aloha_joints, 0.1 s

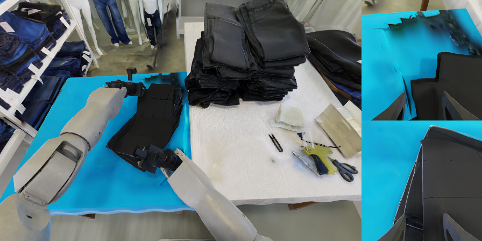R joints -6 0 42 87 29 -31 37, 468 243 46, 33 68 -66, 94 -29 17, 41. L joints 45 29 -46 -44 51 27 15, 850 287 82, 68 -32 -65, -27 -95 18, 41. Torso joints -227. Base. Head 0 55. Camera 160 60 775, 57 2 -82, 0 -100 -2
[0.786, 0.508, -0.804, -0.775, 0.894, 0.470, 0.255, 0.46, -0.105, 0.002, 0.729, 1.513, 0.505, -0.546, 0.645, 0.46, -0.227, 0.000, 0.000, 0.000, 0.000, 0.954]

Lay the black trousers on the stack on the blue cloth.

[0.786, 0.509, -0.803, -0.775, 0.894, 0.469, 0.254, 0.47, -0.103, 0.003, 0.729, 1.517, 0.508, -0.553, 0.640, 0.47, -0.227, 0.000, 0.000, 0.000, 0.000, 0.955]
